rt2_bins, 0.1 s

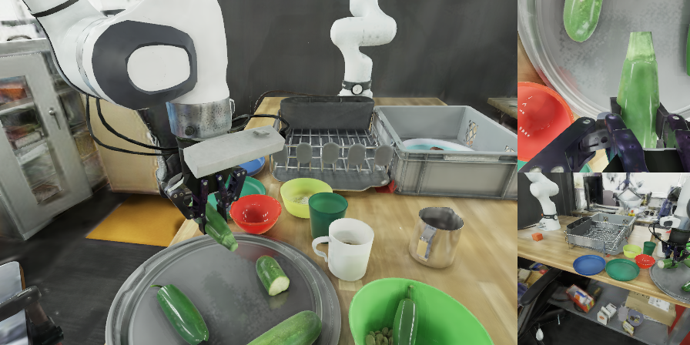R 479 27 98, -2 -1 -100, -100 5 2, 33. Camera 291 -353 408, 54 70 -46, 77 -63 -5

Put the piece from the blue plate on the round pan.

0 123 121 117 128 128 126 226
